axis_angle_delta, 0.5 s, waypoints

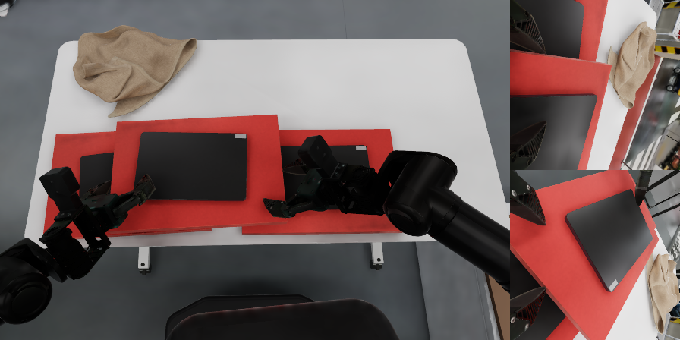R 385 -41 81, 27 65 -71, 82 -54 -18, 89. L 414 275 85, 75 -20 -63, 3 -94 33, 96. Camera 147 15 884, 33 -3 -95, -3 -100 2

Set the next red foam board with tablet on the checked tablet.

right position: -0.8 -6.2 1.0; rotation: 0.92 -0.03 0.39 2.3; gripper: 8.5
left position: -0.1 -9.6 1.1; rotation: -0.39 -0.12 -0.91 6.0
